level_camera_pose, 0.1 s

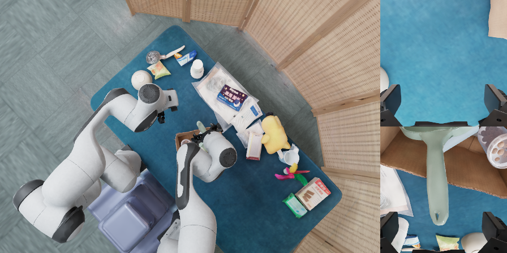R 65 1169 77, -21 91 36, -86 -1 -50, 85. L -134 1127 174, -1 100 0, 21 0 -98, 85. Camera 1418, 0 100 8, 100 0 0
R516792269479591536414499450085 L466782293499600500521500402085

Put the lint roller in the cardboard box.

R527781255486596523413500450085
